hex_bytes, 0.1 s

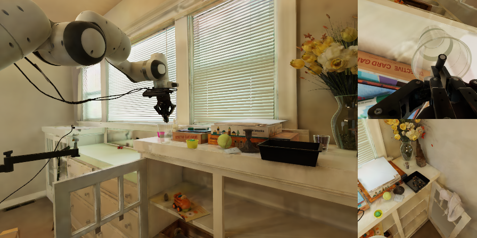R -70 33 970, 9 97 22, -91 -1 42, 9. Camera 164, 0 3 100, 100 2 0

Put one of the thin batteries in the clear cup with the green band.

7FE8098008047F77FFFFF
